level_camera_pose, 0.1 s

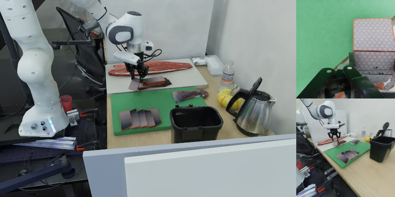R -56 638 1086, 0 100 1, -82 0 58, 52. Camera 741, 0 57 82, 100 0 0
R486659521500600501418500558052

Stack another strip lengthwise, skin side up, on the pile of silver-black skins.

R492658527500600500429500570011
